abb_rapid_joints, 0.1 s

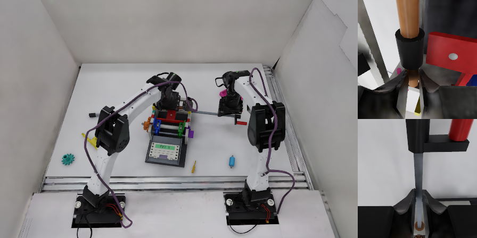R joints 8 117 98 -72 3 108, 389 -221 86, -2 -5 -100, -99 15 1, 8. L joints -36 129 117 -60 -3 64, 431 51 96, 29 -13 -95, -94 13 -30, 17. Camera -170 -14 946, 53 -1 -85, -1 -100 0
T_ROB_R: MoveAbsJ [8.0,117.0,97.8,-72.3,2.9,107.5], vmax, fine, tool0;
T_ROB_R: g_MoveTo 8.5;
T_ROB_L: MoveAbsJ [-36.0,129.2,116.8,-59.6,-3.3,63.6], vmax, fine, tool0;
T_ROB_L: g_MoveTo 16.5;

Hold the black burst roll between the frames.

T_ROB_R: g_MoveTo 0.0;
T_ROB_L: MoveAbsJ [-36.8,130.1,115.6,-58.7,-5.4,62.9], vmax, fine, tool0;
T_ROB_L: g_MoveTo 0.0;
